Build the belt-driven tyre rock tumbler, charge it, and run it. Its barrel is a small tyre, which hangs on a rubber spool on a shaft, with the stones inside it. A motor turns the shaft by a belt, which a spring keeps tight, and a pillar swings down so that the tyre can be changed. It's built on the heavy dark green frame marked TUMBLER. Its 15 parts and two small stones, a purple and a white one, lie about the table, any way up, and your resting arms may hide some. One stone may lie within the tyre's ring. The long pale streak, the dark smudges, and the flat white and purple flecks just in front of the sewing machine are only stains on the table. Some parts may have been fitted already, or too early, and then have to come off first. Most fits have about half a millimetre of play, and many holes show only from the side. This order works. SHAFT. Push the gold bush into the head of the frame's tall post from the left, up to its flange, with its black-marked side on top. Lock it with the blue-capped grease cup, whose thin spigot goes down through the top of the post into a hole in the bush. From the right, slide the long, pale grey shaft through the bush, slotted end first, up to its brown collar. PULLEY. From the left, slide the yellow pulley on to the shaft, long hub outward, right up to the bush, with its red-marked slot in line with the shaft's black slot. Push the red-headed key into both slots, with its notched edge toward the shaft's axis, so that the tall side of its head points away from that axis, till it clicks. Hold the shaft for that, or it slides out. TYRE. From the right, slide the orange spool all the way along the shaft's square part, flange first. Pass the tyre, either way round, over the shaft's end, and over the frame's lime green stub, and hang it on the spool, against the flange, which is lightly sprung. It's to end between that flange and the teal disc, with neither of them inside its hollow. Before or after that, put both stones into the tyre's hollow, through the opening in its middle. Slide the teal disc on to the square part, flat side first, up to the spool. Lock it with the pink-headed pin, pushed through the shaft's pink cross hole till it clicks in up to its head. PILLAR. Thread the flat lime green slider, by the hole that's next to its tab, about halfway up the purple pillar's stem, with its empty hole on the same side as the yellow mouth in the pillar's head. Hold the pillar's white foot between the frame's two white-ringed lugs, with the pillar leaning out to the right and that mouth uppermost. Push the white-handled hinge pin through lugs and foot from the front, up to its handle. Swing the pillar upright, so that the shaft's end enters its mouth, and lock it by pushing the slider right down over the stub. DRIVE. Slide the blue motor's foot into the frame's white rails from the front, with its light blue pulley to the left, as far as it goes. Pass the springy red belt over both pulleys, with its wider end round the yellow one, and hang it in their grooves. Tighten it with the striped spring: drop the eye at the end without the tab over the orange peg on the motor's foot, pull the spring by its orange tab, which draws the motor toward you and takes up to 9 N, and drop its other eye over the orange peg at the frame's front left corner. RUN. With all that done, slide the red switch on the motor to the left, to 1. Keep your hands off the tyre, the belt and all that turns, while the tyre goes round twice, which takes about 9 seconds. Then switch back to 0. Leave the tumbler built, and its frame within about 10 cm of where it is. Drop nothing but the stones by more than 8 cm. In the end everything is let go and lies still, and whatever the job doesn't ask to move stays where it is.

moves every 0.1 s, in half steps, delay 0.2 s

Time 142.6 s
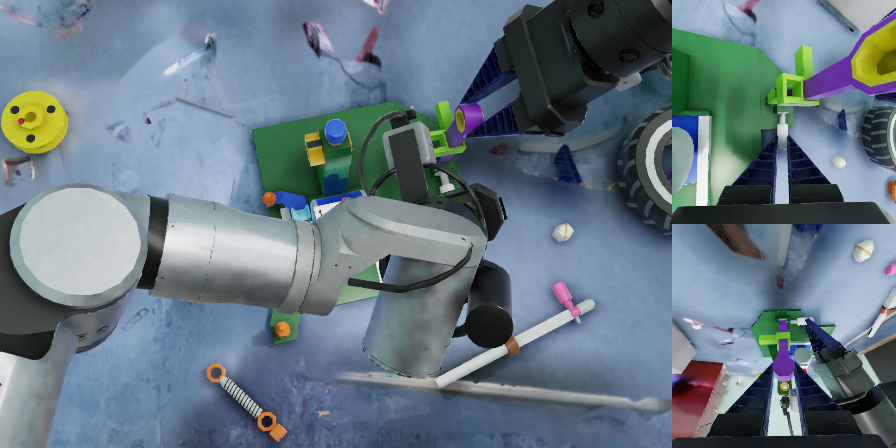C574 R539686329452587490521500402030e586613276 L539711317522581554591463519014e462629279

L498498504
L498498504
L498500504
hold
hold
L498498504
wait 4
L497500507
L496500509498498504490
L496498514
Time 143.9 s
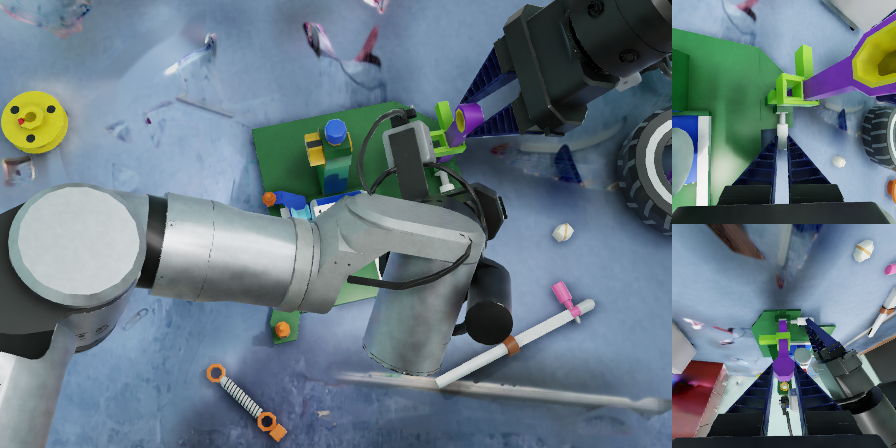C574 R539686330452587490521500402030e586613276 L539711317522582553591463518014e462629279

L496498516498498504490
L494498515
L494496515
L495496513
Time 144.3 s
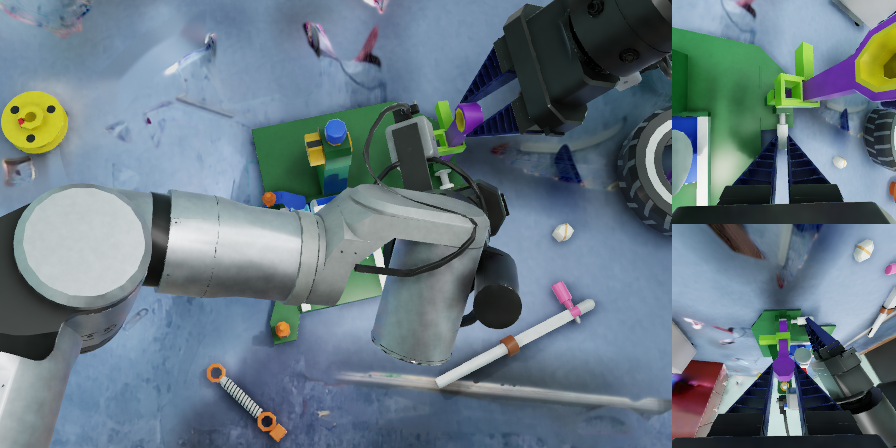C574 R539686330452587490521500402030e586613276 L539712318521584551592466520014e463628279

L495496513
L494496515
L494496515
L495496513
L495496513
L494496515
L494496515
L495496513
L495496513
L495496513
L495494513
L494492515
L495494513
L495494513
L495494513
L495494513
L495494511
L498496506
